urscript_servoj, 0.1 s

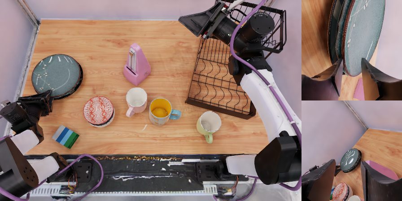R joints 6 85 70 25 -44 48, 411 -127 376, 63 76 11, 63 -43 -64, 40. L joints 34 74 12 34 21 -70, 301 400 63, 87 17 -46, 47 -6 88, 29. Camera -28 -12 819, 37 -2 -93, -1 -100 2
servoj([0.1067, 1.4811, 1.2181, 0.4406, -0.7739, 0.8315]) # right
rq_move(137) # right
servoj([0.5963, 1.2969, 0.2107, 0.5851, 0.3614, -1.2287]) # left
rq_move(169) # left

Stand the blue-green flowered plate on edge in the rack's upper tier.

servoj([0.1188, 1.4807, 1.2211, 0.4517, -0.7498, 0.8508]) # right
servoj([0.5922, 1.3154, 0.2265, 0.5706, 0.3377, -1.2493]) # left
rq_move(167) # left
